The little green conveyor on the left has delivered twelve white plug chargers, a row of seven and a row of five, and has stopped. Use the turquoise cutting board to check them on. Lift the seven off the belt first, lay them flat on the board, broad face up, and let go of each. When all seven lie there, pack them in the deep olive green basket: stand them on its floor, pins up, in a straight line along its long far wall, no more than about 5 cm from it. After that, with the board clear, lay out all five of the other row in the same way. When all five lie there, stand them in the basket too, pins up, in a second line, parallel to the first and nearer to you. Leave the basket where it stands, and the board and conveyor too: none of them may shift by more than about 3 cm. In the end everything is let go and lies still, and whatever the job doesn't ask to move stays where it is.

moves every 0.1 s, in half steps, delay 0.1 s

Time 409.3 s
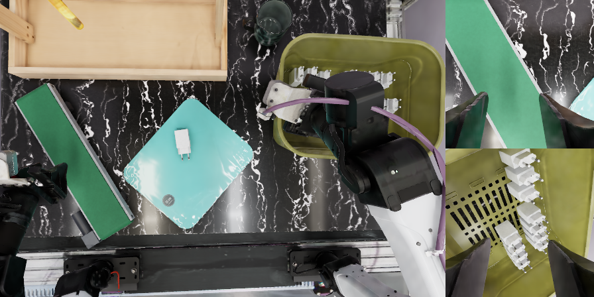C588 R549637280495581559525444579056 L411649243500563578600499500051

R415446504546526533500
R415452506545528535500
R415458506545528537500
R413458507546528539500
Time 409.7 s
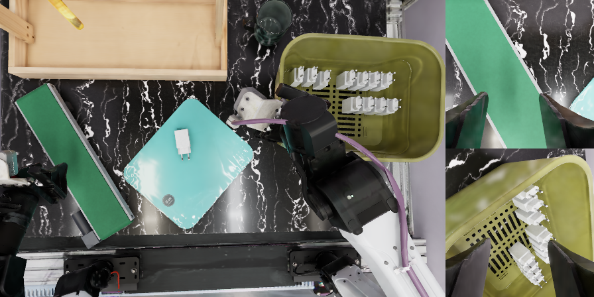C588 R535638277492573568535438570056 L411649243500563578600499500051

R415466506544528541500
R417468506544530543500
R418470508543530546500
R443464513537526539500
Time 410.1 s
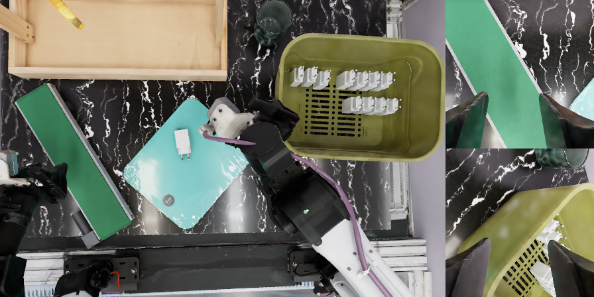C588 R522642274489563577547436560056 L411649243500563578600499500051

R441472513535524539500
R439486511533524540500
R427504504532524542500
R437500504528520535500
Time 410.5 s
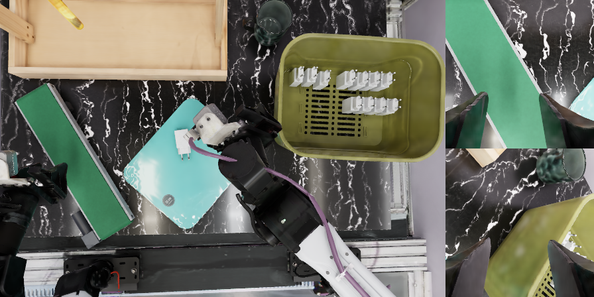C588 R513644273486554583559437550056 L411649243500563578600499500051

R437502504527522537500
R442500505529524541500
R430508499531524546500
R447504499525520538500
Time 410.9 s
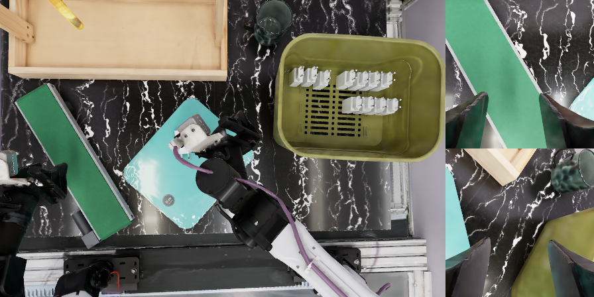C588 R504650271485546587568441543056 L411649243500563578600499500051

R447504499526520541500
R447498501527522547500
R442506496527524549500
R436522488526522552500
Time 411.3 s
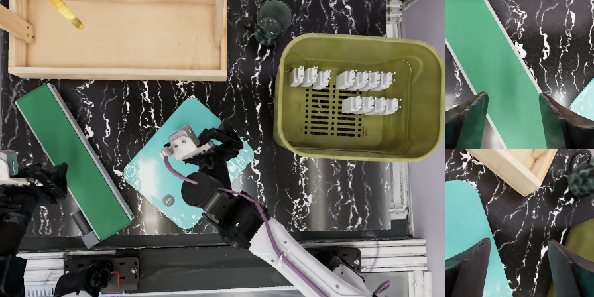C588 R497657268484539591577447536056 L411649243500563578600499500051

R435524482527522556500
R446512485525522556500
R450508486526522560500
R452500488524522560500
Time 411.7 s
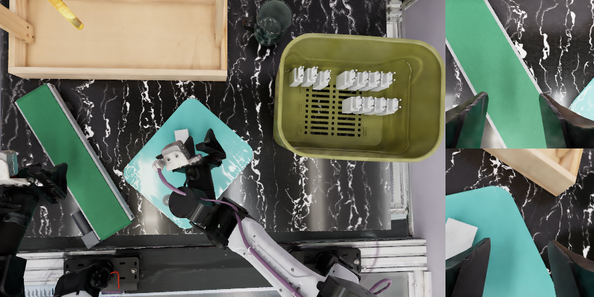C588 R488667264483531594585457530056 L411649243500563578600499500051

R459496491523522558500
R465496489518520555500
R474490492517518551500
R478486495515516548500
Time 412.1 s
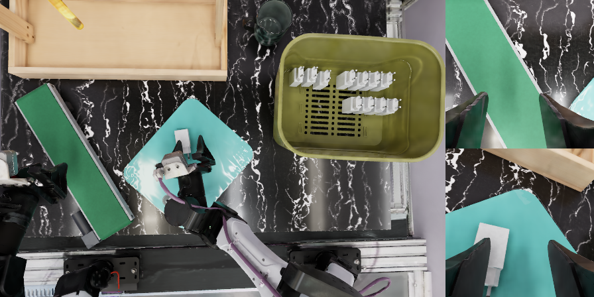C588 R482672261483522596593472523056 L411649243500563578600499500051

R483486496513516542500
R487484497512514534500
R489482496511512530500
R489482496508512529500
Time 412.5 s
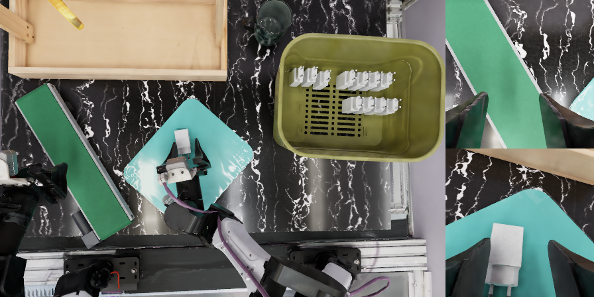C588 R480674259484517597596482519056 L411649243500563578600499500051

R487484497508512529500
R487488495508510529500
R487486497508510527500
R490480500507508523500
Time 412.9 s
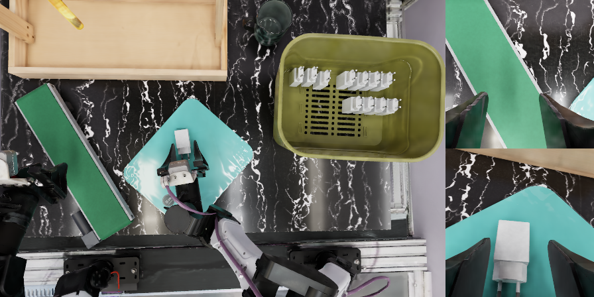C588 R480676258484515598598487518056 L411649243500563578600499500051

R492472502507508521500
R493470504506508519500
R495472503506508517500
R495474503505508515500
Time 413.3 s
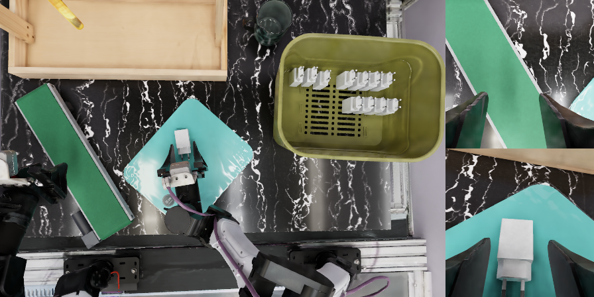C588 R479676258485514598598491516056 L411649243500563578600499500051

R493476504505506513500
R493480504504504509500
R493484504504502507500
R496492501
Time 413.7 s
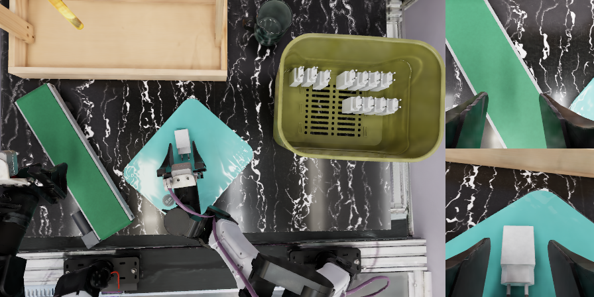C588 R479673258487511599599496513056 L411649243500563578600499500051

hold
hold
hold
hold
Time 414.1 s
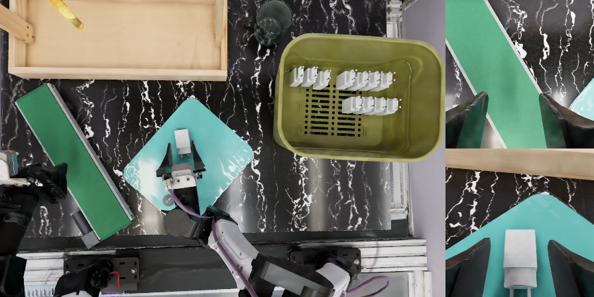C588 R479672258487510599599497513056 L411649243500563578600499500051

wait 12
R500522500
R500538500
R500546500
R500538502
R497518503501502506500
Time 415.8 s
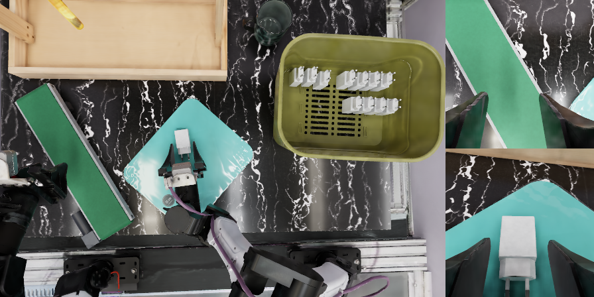C588 R479681258487513598599493514056 L411649243500563578600499500051

R493506504504502507500
R493504504504502509500
R497506503504502507500
R500510500503502505500
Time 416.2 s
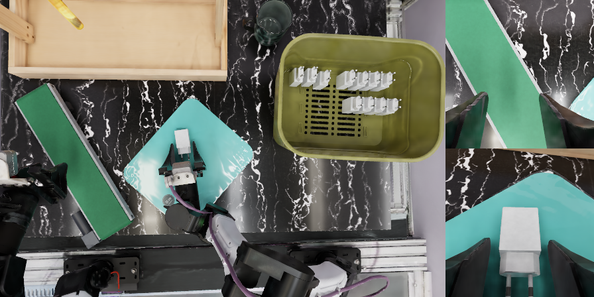C588 R479684258487512598599493514056 L411649243500563578600499500051

R500508500503502505500
R500506500
R502504500
R504504499
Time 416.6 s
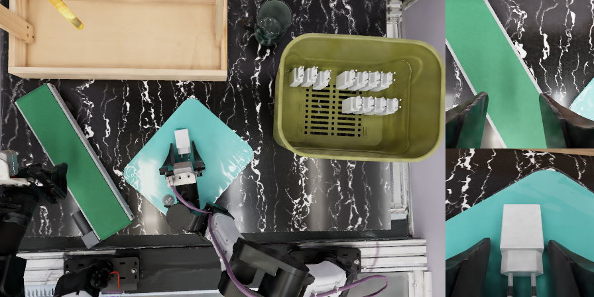C588 R478684258487511599599496514056 L411649243500563578600499500051

R504504499
R504504499
R504504499
R504504499
R504504499
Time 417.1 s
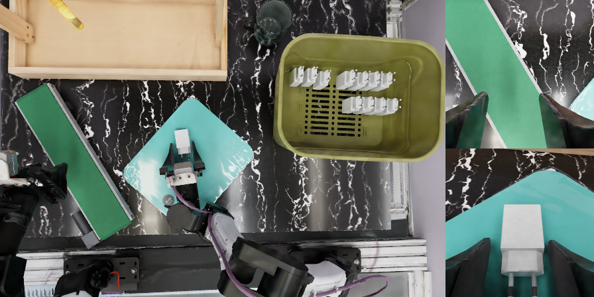C588 R478684258487510599599497513056 L411649243500563578600499500051

R504504499
R504504499
R504504499
R504504499
R504504499
R502504500
R502504500
R502504500
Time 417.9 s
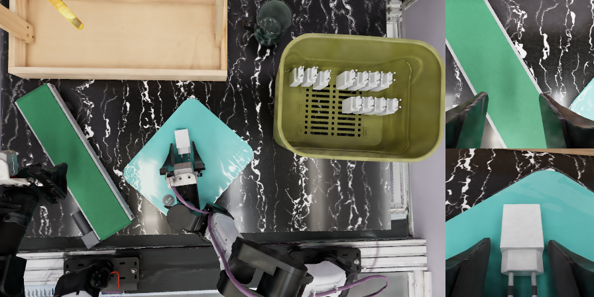C588 R478684258488510599599497513056 L411649243500563578600499500051

R502504500
hold
hold
R502504500
R502504500
hold
R502504502
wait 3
R502502500498500498471
R502502500498500498471
R502504500498500498479
R502502500500500498492
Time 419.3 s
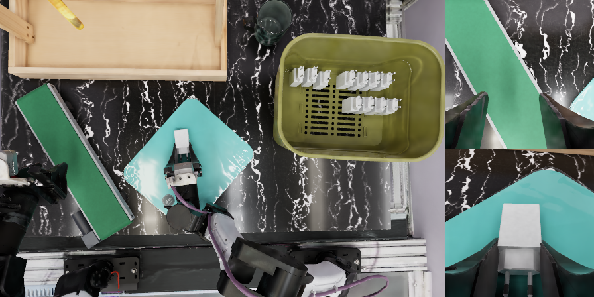C588 R478684258488510599599497513036 L411649243500563578600499500051

R502502500500500498492
R502502500500500498492
R504472499
R504442499
R511410506494496483490
R519382510492492471490
R525352521489486468490
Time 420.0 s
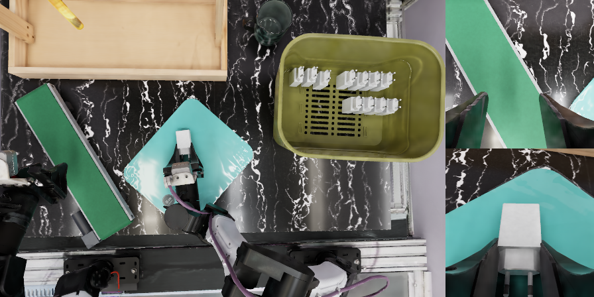C588 R480681257488516598598484514036 L411649243500563578600499500051

R532338532487482468490
R550344542484480465490
R560354542479478462490
R568356538477476462490
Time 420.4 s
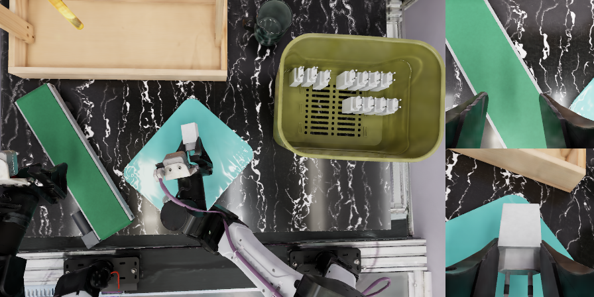C588 R488662263487528595591466522036 L411649243500563578600499500051

R573350535478474464490
R585352532476472466490
R594358528474470467490
R604372526474468467490
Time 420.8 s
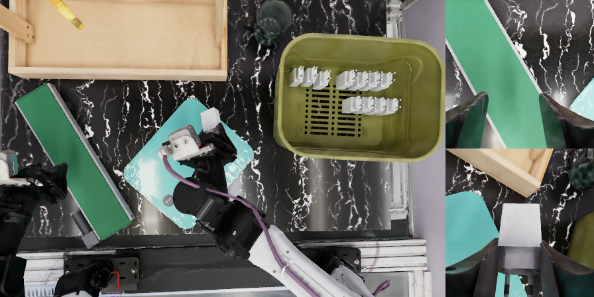C588 R501645269487545589580451536036 L411649243500563578600499500051

R611380521472468467490
R601400513476468473490
R588412509479470478490
R579424505484472483490
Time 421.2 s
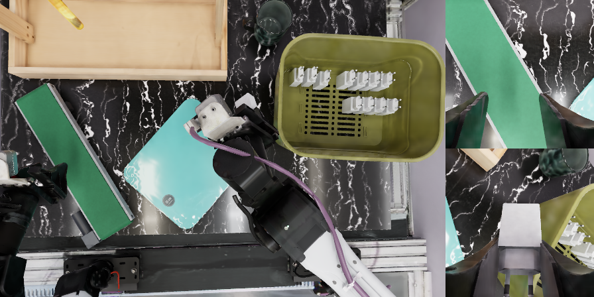C588 R519635274490562578565445552036 L411649243500563578600499500051

R552432503492476493490
R553432507495478495490
R556430512497478497490
R570426519497478497490
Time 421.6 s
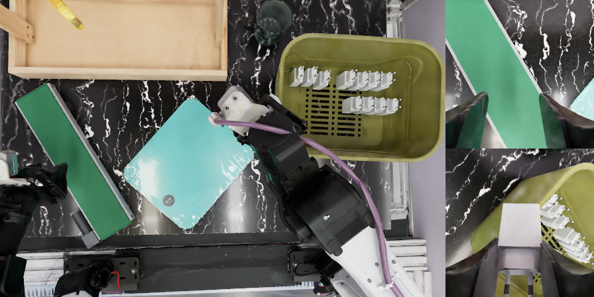C588 R530635273491573567553446566036 L411649243500563578600499500051

R552430521502482502490
R552448521500482500490
R550462522497478497490
R561472527493478495490
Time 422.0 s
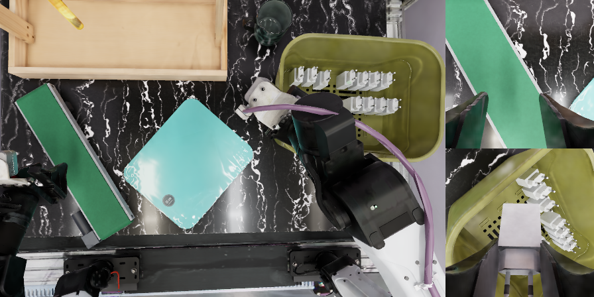C588 R542632274492579560545449573036 L411649243500563578600499500051

R548474532498484498490
R546490533495482497490
R542500532493480497490
R555506537491478496490
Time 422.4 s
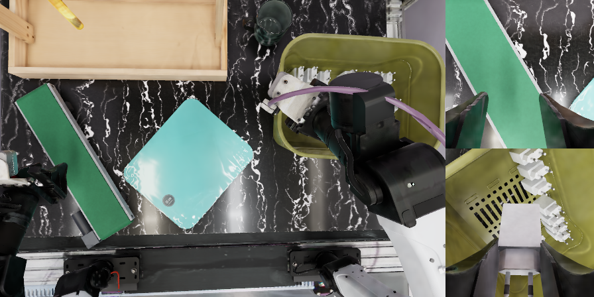C588 R552635276495586551537454581036 L411649243500563578600499500051

R547498537498484498490
R543504536498482498490
R538510535497480497490
R548520541493480497490
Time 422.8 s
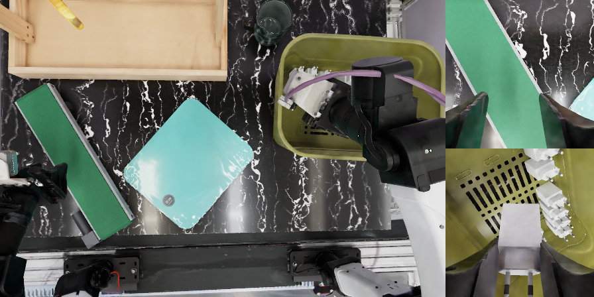C588 R562640277497591540529462588036 L411649243500563578600499500051

R542512542498484498490
R542518540497484497490
R537522539495482497490
R542532542493480495490
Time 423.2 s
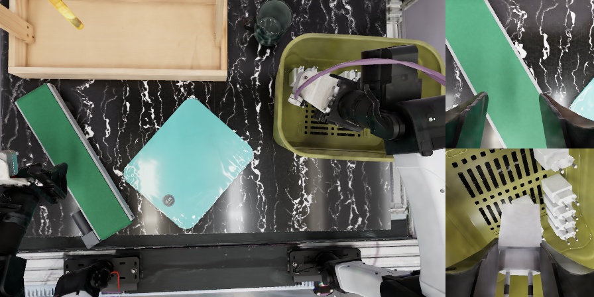C588 R570648279500596530522471593036 L411649243500563578600499500051

R535524539498486498490
R534532535495484497490
R532534534495484495490
R534542535492482493490
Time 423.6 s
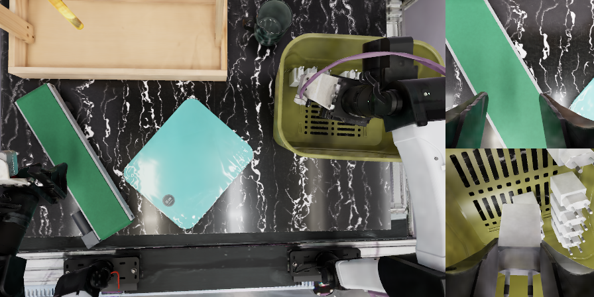C588 R576657280503598519514481597036 L411649243500563578600499500051

R534556533488482490490
R529554528487484488490
R521542528491484488490
R514526528498488490490
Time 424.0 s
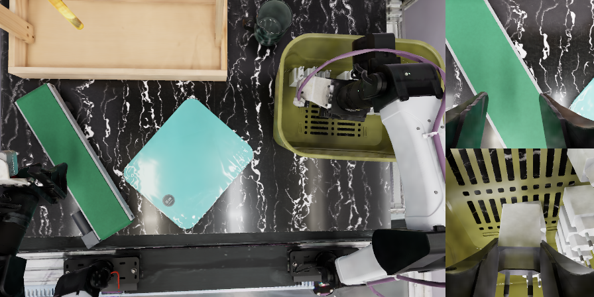C588 R581670281507600505505495600036 L411649243500563578600499500051

R508514527503492495490
R504508528506496499490
R500506529506498501490
R498508529506500501490
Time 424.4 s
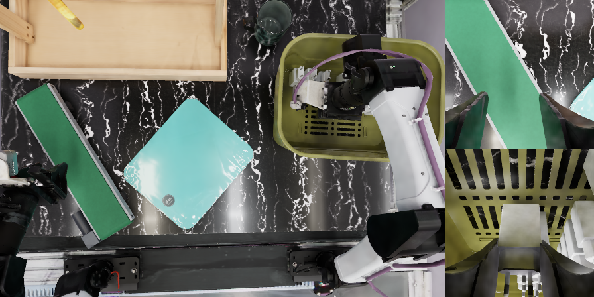C588 R582675281510599500501500600036 L411649243500563578600499500051

R500506527507500503490
R499502525509500502490
R499500525509500502490
R497500525509502502490
